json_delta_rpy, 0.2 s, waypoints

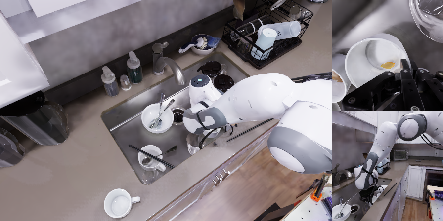R 608 9 -108, -11 -14 -98, 58 80 -17, 6. Camera 288 442 841, 44 -30 -85, -56 -83 0

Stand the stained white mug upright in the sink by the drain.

{"arm": {"position": {"x": -4.5, "y": -0.2, "z": 4.5}, "rotation": {"roll": -0.5, "pitch": 0.1, "yaw": 0.3}, "grip": 0.01}}
